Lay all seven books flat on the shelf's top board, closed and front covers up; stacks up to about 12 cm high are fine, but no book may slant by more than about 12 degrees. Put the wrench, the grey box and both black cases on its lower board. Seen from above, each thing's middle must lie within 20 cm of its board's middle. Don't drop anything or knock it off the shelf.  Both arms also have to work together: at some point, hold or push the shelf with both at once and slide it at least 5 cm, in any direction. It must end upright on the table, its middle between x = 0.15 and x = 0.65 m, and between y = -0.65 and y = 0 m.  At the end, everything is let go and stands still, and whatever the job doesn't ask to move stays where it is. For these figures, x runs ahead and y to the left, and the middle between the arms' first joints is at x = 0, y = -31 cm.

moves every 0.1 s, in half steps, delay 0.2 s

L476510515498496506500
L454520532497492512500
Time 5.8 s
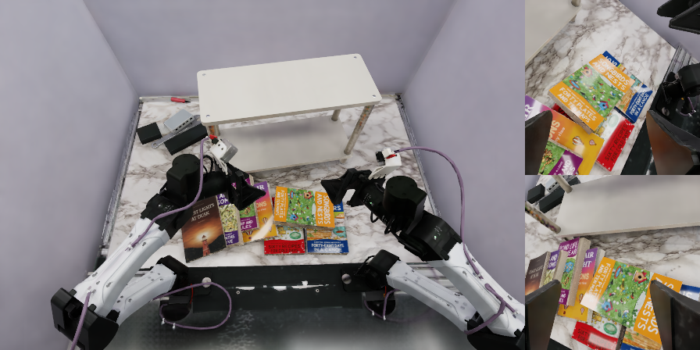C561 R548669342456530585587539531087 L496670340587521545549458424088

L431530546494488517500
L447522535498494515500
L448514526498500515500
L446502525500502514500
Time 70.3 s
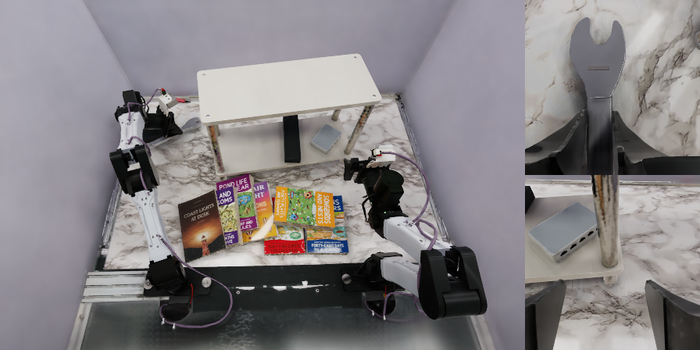C561 R578701379491512599600500509078 L419728430570555546563484424023

L507422512522506500490
L504460505513504499490
L501496503
L498520499
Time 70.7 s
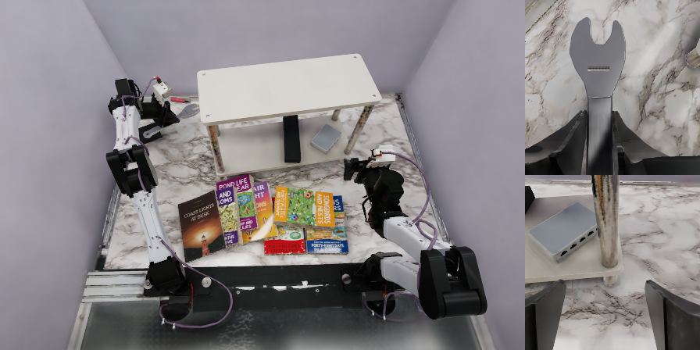C561 R578701379491512599600500509078 L420712433570549552561496421023

L498526496493498500490
L498526496493498500490
L498526496493498500490
L498526496493498500490
L498526496493498500490
L498524496494498498490
L498522496
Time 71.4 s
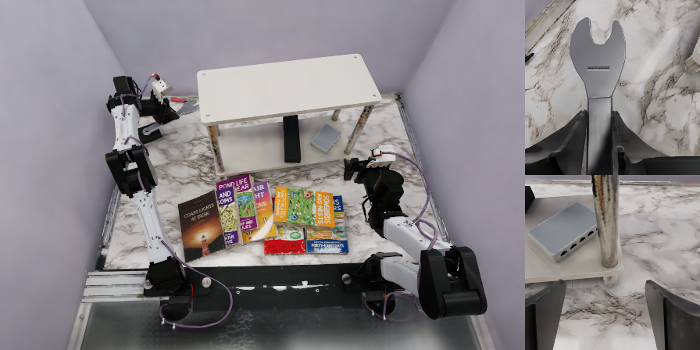C561 R578701379491512599600500509078 L420710433571547553560498420023

L497518498
L496506502
L497500505
L496500502
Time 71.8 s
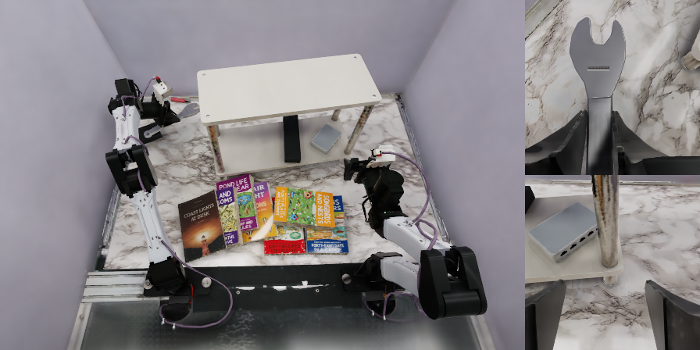C561 R578701379491512599600500509078 L420713432571548551560496420023

L496500502
hold
hold
hold
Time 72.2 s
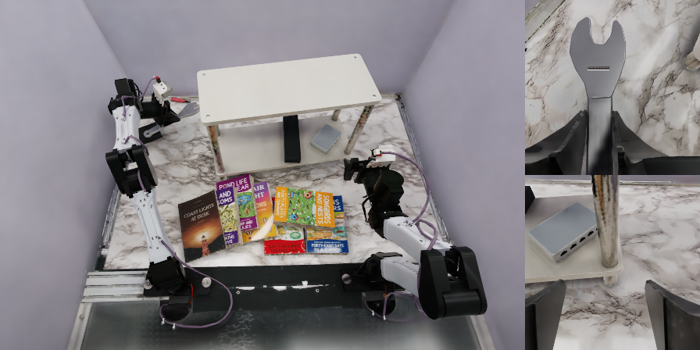C561 R578701379491512599600500509078 L420713433571548552560496420023

L479460484498490506490
L462420466495478511490
L453382444495470516490
L448340425495464518490
L463350439502472515490
L477352431503472514490
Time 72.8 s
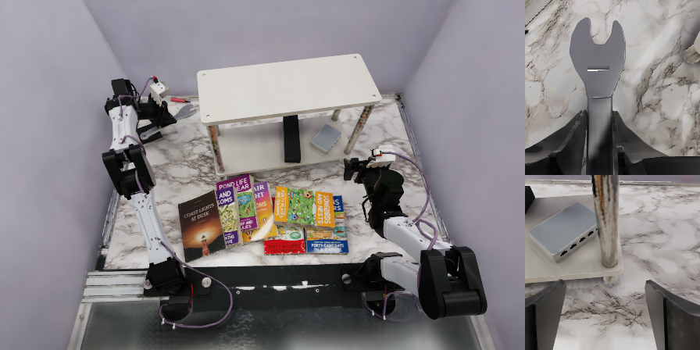C561 R578701379491512599600500509078 L416710429565553554567494426023

L489378417497470512490
L496400395488464511490
L498390385490460512490
L507384374493460515490
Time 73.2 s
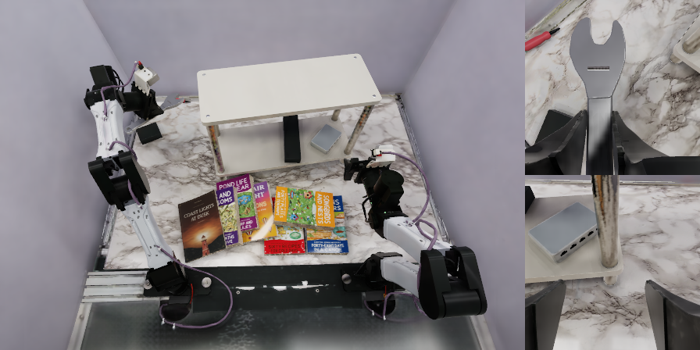C561 R578701379491512599600500509078 L413688420554556563576501435023

L517384369496460514490
L523412377495464511490
L529442391495468508490
L530466405493472507490
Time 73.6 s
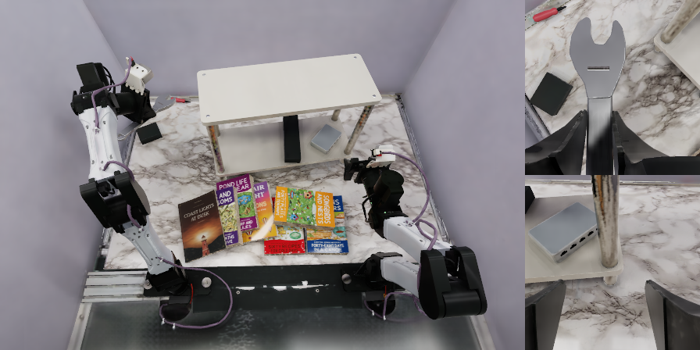C561 R578701379491512599600500509078 L414671402539560570586504449023

L524488432492478505490
L525492435492480505490
L525490431495480504490
L533488419497480505490
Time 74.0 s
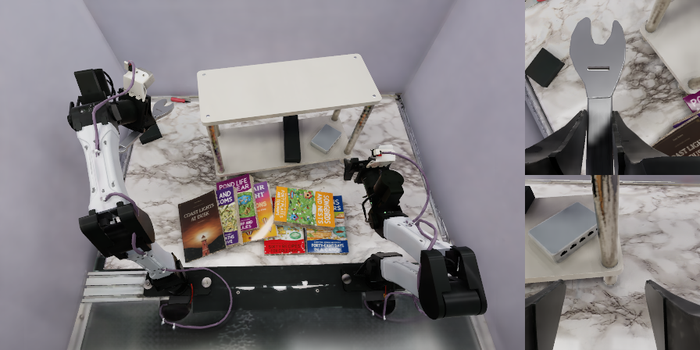C561 R578701379491512599600500509078 L419664388530562573591505458023

L528484430498482506490
L528484430501484506490
L528494430501482506490
L532508423498482503490
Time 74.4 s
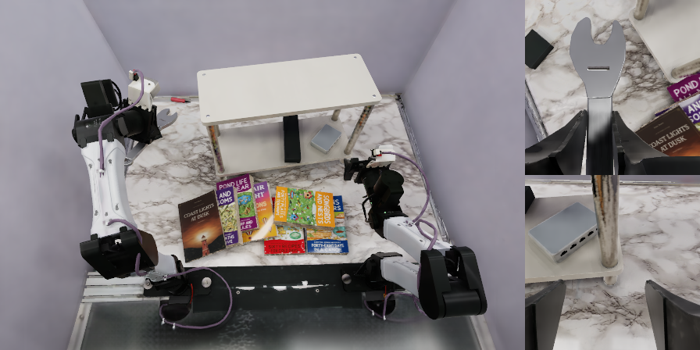C561 R578701379491512599600500509078 L425662378525563573593505464023

L524506440500484504490
L523504441500484504490
L524512440500484504490
L531526429498484503490
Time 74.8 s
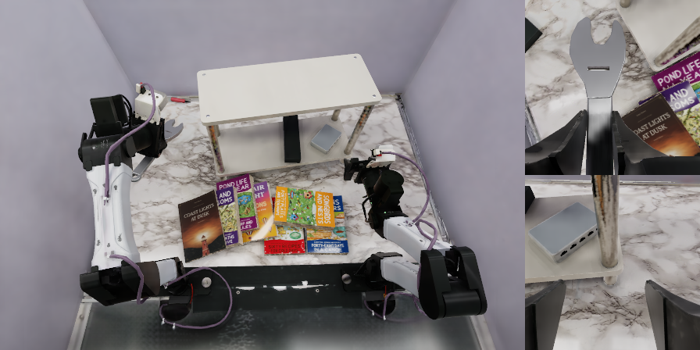C561 R578701379491512599600500509078 L431662366522563574594505468023

L524522444498486503490
L521522445501486503490
L521526449501486503490
L527542443499486502490
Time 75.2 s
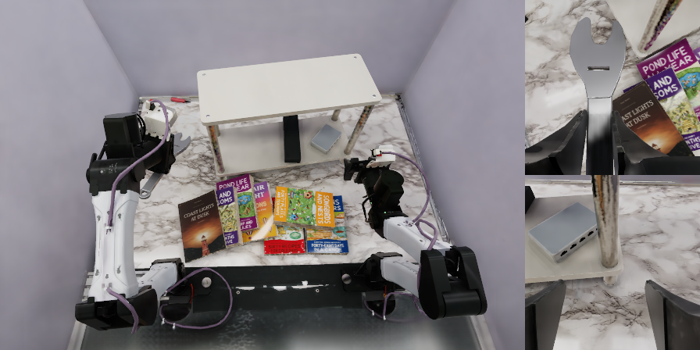C561 R578701379491512599600500509078 L438664356521564574595505469023

L520530458502488501490
L521530463503488502490
L525536471504488500490
L538550467502490501490
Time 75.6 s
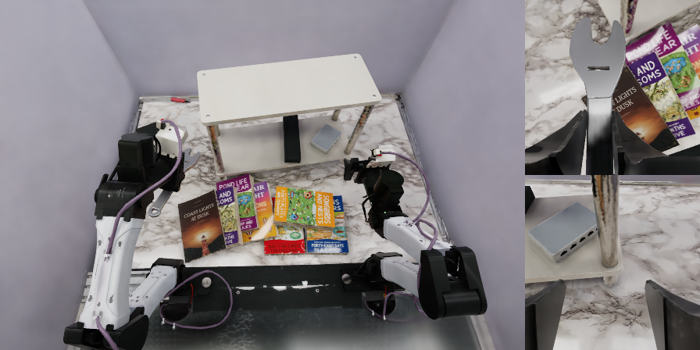C561 R578701379491512599600500509078 L445669346522564573595503469023

L529536481504490500490
L533524500508486498490
L541520517511484498490
L557528522513486499490
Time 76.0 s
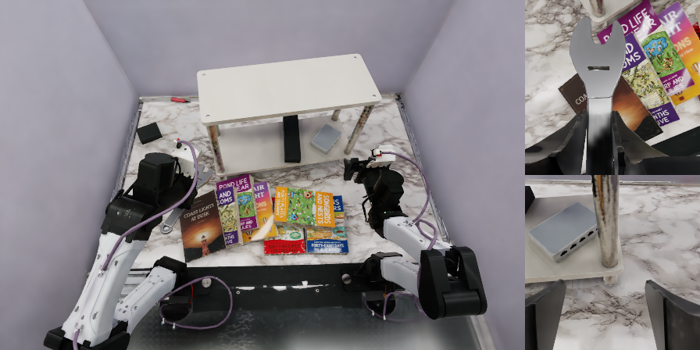C561 R578701379491512599600500509078 L453676337526567570593501465023

L547520523513488499490
L545508541515480498490
L550500556517476499490
L569500563519476500490
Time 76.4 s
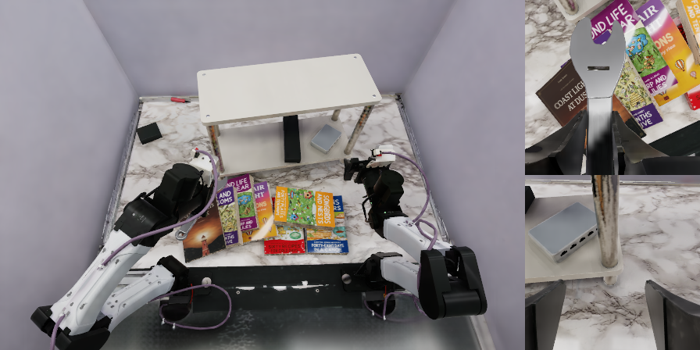C561 R578701379491512599600500509078 L462681335529567568592500461023

L558500554517482499490
L555494559521476497490
L555488566525474494490
L567490573525472497490
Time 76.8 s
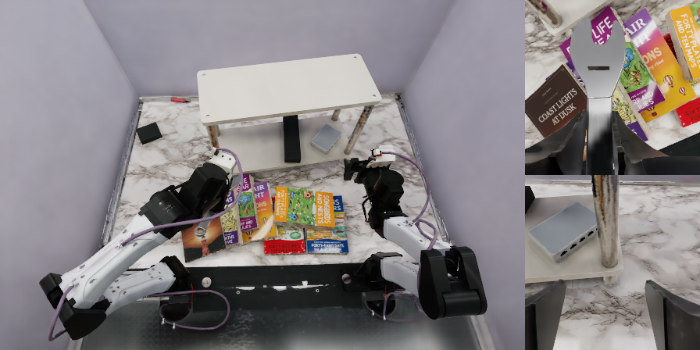C561 R578701379491512599600500509078 L473684339527567569593501463023

L559488564524476496490
L556480569526474493490
L556468576531470492490
L567468585534468491490
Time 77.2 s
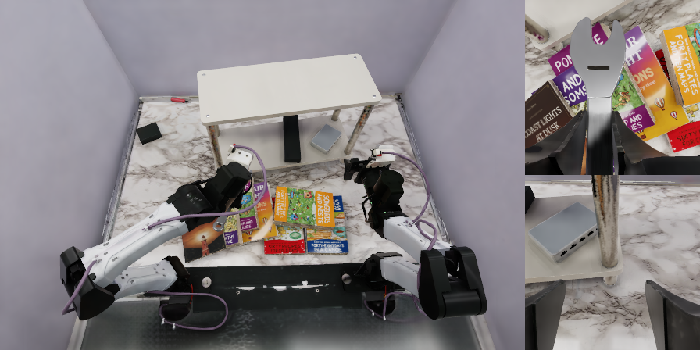C561 R578701379491512599600500509078 L482689345522566572595504468023

L560466574531472492490
L553470577530470490490
L547470582533466490490
L555474592534462491490
